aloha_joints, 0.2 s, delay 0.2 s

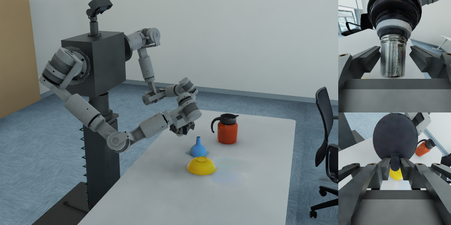R joints 146 -75 -105 -70 79 99 -91, 414 -43 263, -22 70 -68, 72 59 37, 22. L joints 74 92 -77 -99 -67 62 43, 365 28 223, 7 -96 -28, -97 -13 22, 64. Camera 928 -1684 976, -32 88 -34, 94 34 0
[1.291, 1.609, -1.348, -1.723, -1.165, 1.082, 0.742, 0.86, 2.546, -1.305, -1.831, -1.222, 1.378, 1.726, -1.589, 0.30]

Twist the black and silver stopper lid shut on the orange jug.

[1.290, 1.607, -1.350, -1.715, -1.172, 1.081, 0.751, 0.97, 2.546, -1.304, -1.828, -1.222, 1.382, 1.726, -1.589, 0.00]
